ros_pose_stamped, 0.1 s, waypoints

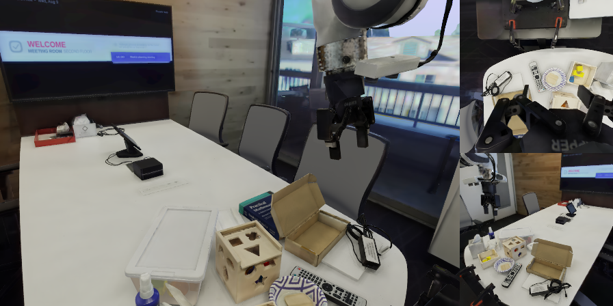R 374 60 446, -23 -10 -97, 1 99 -10, 87. Camera 84 558 636, 77 -53 -35, -56 -83 2
pose: {position: {x: 0.3741, y: 0.0599, z: 0.4463}, orientation: {x: -0.010, y: -0.992, z: 0.050, w: 0.114}}
gripper: {position: 0.0870}

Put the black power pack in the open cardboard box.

pose: {position: {x: 0.3849, y: 0.0043, z: 0.4163}, orientation: {x: -0.060, y: -0.993, z: 0.052, w: 0.092}}
gripper: {position: 0.0825}
